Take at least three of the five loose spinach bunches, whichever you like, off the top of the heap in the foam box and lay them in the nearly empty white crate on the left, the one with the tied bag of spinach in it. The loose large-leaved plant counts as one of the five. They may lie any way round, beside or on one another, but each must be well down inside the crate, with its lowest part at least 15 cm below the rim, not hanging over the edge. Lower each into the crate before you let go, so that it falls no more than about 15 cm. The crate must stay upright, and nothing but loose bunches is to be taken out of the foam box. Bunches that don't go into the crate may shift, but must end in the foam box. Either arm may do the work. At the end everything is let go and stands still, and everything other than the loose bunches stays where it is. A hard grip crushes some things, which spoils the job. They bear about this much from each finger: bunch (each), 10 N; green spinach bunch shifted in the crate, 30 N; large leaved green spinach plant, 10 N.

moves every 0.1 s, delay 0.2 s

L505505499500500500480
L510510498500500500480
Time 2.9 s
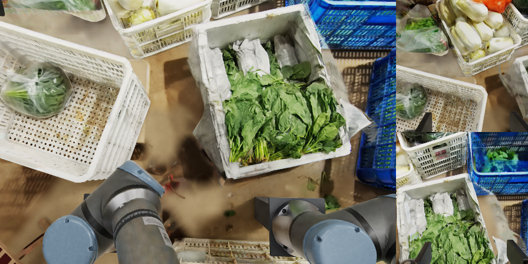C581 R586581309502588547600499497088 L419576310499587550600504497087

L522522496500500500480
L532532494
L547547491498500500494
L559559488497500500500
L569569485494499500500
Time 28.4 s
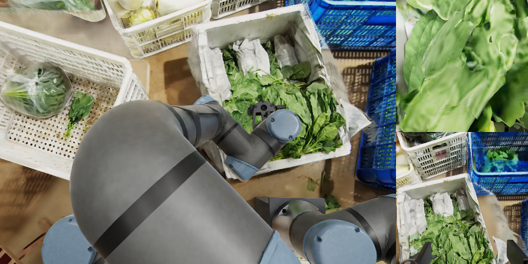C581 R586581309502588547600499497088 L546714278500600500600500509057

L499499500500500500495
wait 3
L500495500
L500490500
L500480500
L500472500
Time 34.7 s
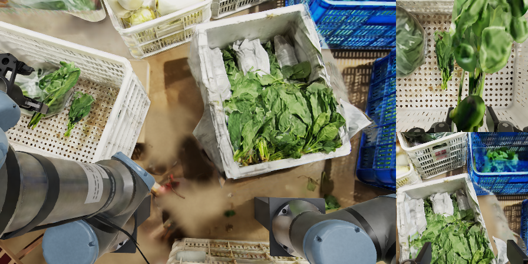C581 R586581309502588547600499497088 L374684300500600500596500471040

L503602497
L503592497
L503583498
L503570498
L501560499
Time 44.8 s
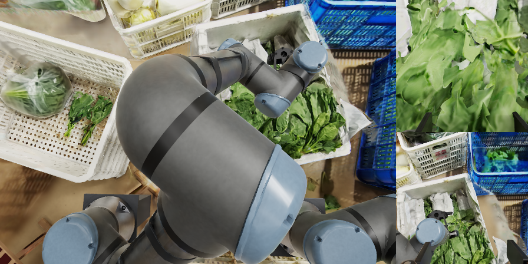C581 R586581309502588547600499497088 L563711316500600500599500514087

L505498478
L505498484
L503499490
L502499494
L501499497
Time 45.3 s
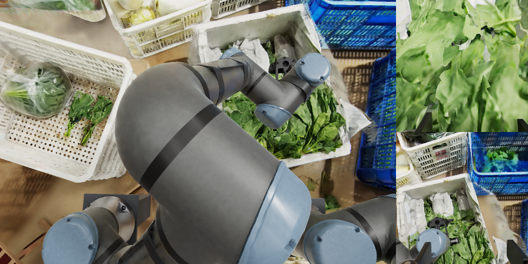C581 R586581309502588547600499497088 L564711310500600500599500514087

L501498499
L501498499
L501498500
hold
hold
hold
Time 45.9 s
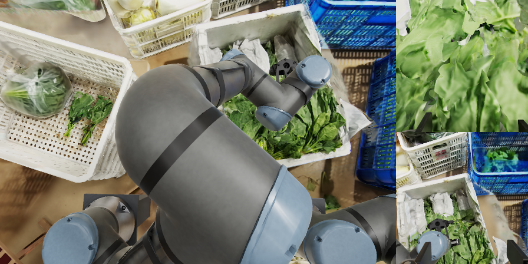C581 R586581309502588547600499497088 L564711309500600500599500514087

hold
hold
L500500500500501500491
L500500500500501500491
L500499500500501500491
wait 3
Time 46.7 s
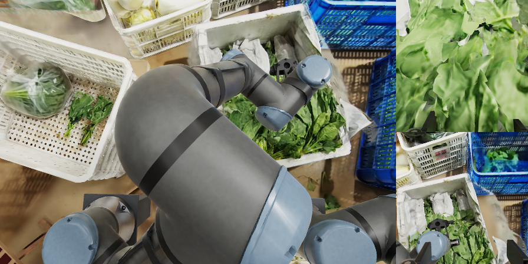C581 R586581309502588547600499497088 L564711309500600500599500513079

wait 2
L500495500
L500491500
L500481500
L500472500
L500462500
L500454500
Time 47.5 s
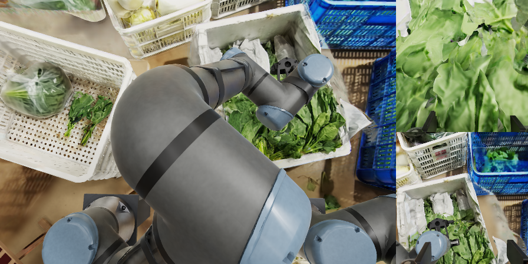C581 R586581309502588547600499497088 L564708309500600500599500513078

L500456500
L500461500
L500472500
L500483501
L500490501
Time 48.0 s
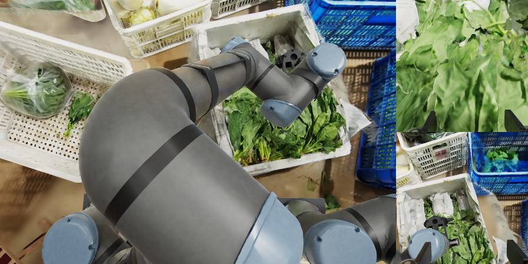C581 R586581309502588547600499497088 L564695309500600500599500513078

L500495501
L500498501
hold
hold
hold
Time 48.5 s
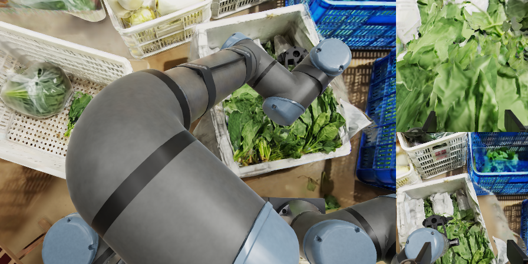C581 R586581309502588547600499497088 L564693309500600500599500513078

L500494500
L499489500
L493477500
L487467500
L469461499
L452459498
L431461498500502500500
L415463498500503500500
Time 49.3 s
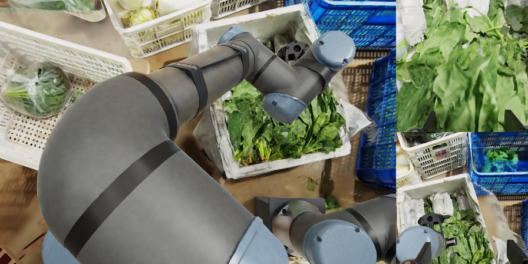C581 R586581309502588547600499497088 L561686310500600500599500513078

L403465497500505500500
L396467497500507500500
L393468496500509500500
L392468496500511501500
L391468496499512501500
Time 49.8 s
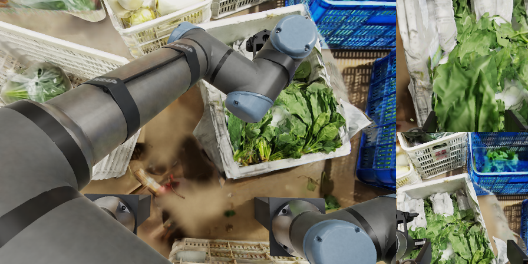C581 R586581309502588547600499497088 L533673310501600500600499508078

L391468496499513501500
L390468496499514500500
L390469496500514500500
L390470496500515500500
L390471495500515500500
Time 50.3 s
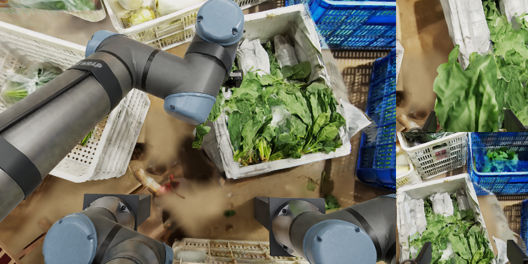C581 R586581309502588547600499497088 L500662310500600500600500495078

L390474495500514500500
L390477495500513500500
L389482495499512500500
L388487495499511500500
L387492496499509500500
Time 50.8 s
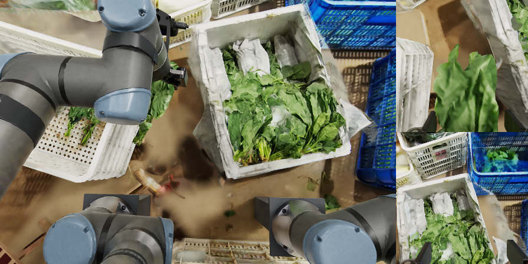C581 R586581309502588547600499497088 L466654309500600500598500480078

L387496496500507500500
L388501496500505500500
L389504496
L399515495
L407525496
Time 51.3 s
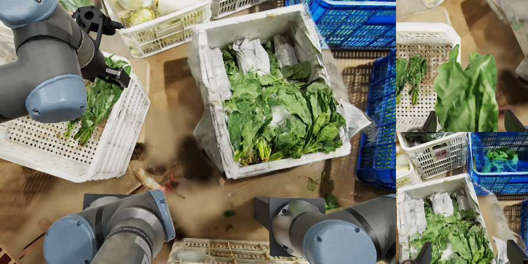C581 R586581309502588547600499497088 L432651309500600500596500472078

L424544496
L438560497
L458579497
L473593498
L486604498
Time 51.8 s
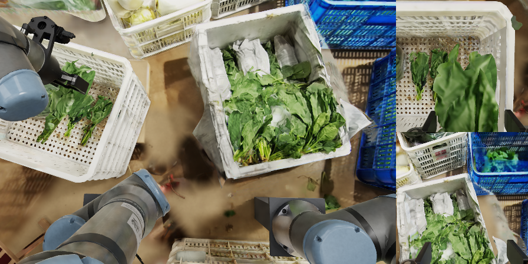C581 R586581309502588547600499497088 L407663309500600500596500472078

L494610498
L498612497
L501613497
L502608496
L502603496
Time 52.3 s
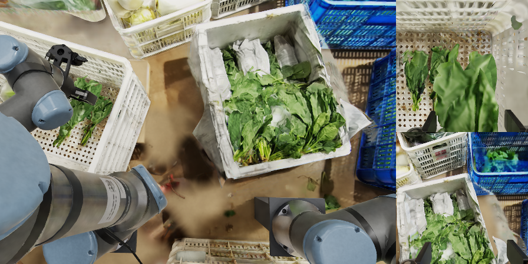C581 R586581309502588547600499497088 L403694309500600500596500472078

L503592496
L503583497
L503570497
L502560498
L502547498
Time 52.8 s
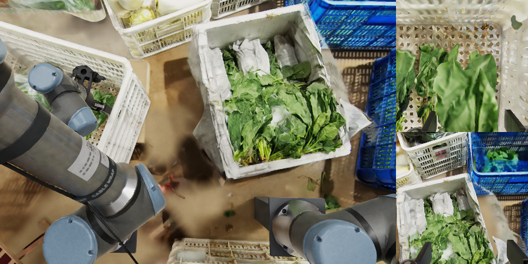C581 R586581309502588547600499497088 L403722309500600500596500472078

L501536498
L501524499
L501515499
L501509499
L501505499
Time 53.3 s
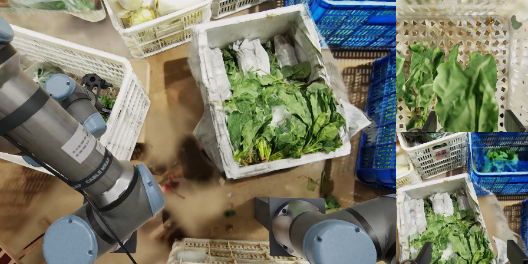C581 R586581309502588547600499497088 L404734308500600500596500472078

L501503499
L501502499
hold
hold
hold
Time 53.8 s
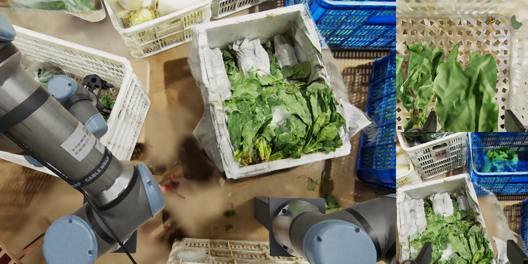C581 R586581309502588547600499497088 L404735308500600500596500472078

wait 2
L500499500500500500509
L500498500500500500509
L500498500500500500509
L500497500500500500509
L500498500
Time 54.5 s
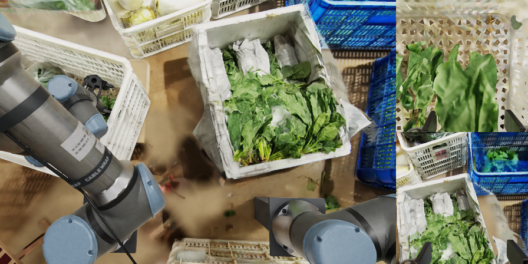C581 R586581309502588547600499497088 L404735308500600500596500472086

hold
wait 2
L500492500
L500485500
L500469500
L500455500
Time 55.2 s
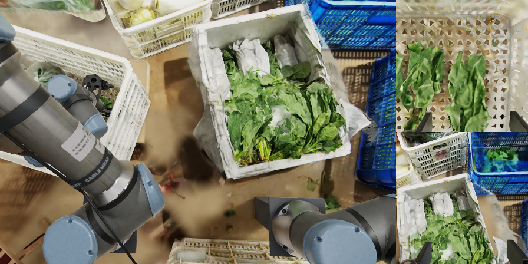C581 R586581309502588547600499497088 L404734308500600500596500472087

L499435499
L498419499
L494404496
L490394493
L484389489
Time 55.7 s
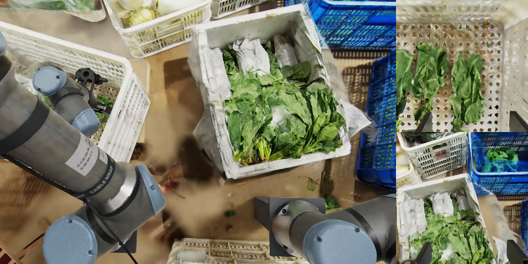C581 R586581309502588547600499497088 L403716308500600500596500472087

L479387485
L473390482
L469394480
L468404479
L469413480
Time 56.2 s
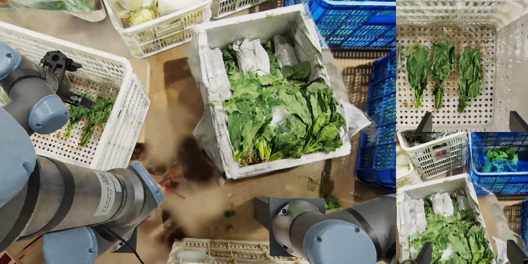C581 R586581309502588547600499497088 L397683305500600500596500472087

L473427482
L476437485
L481452488
L485463491
L490476494
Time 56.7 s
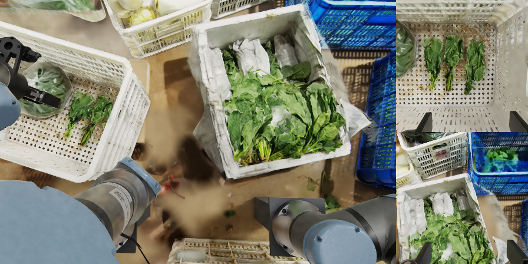C581 R586581309502588547600499497088 L389660299500600500596500472087

L493485497
L496492498
L497496500
L498498500
hold
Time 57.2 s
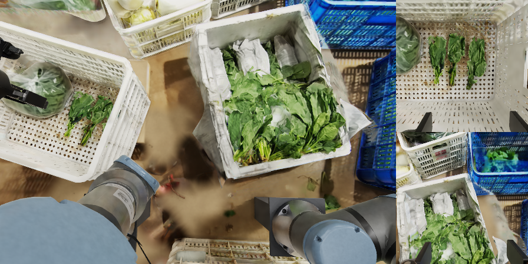C581 R586581309502588547600499497088 L386654298500600500596500472087

hold
hold
hold
hold
hold
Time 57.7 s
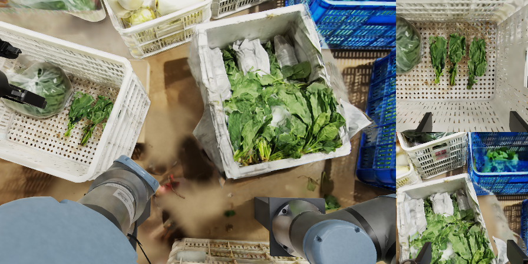C581 R586581309502588547600499497088 L386654298500600500596500472087

hold
hold
hold
hold
hold
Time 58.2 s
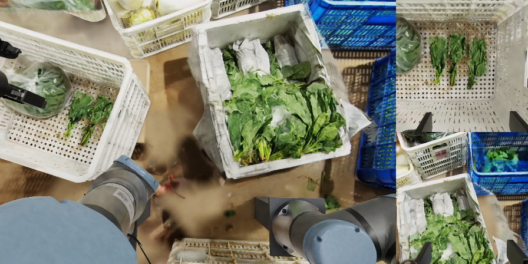C581 R586581309502588547600499497088 L386654298500600500596500472087

hold
hold
hold
hold
hold
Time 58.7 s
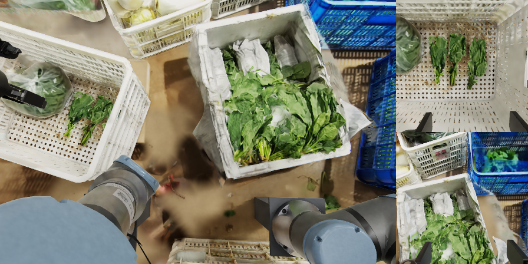C581 R586581309502588547600499497088 L386654298500600500596500472087

done
